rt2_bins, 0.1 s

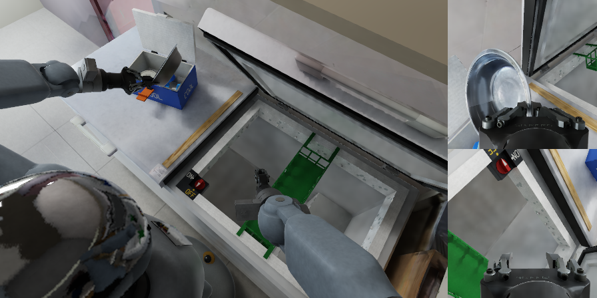R 408 -33 141, 46 42 -78, 54 57 62, 56. L 437 463 234, 83 -33 -46, -51 -79 -35, 9. Camera 117 -136 883, 36 31 -88, 65 -76 0

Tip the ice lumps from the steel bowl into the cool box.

0 128 128 128 128 128 128 117 118 128 124 137 128 121 255
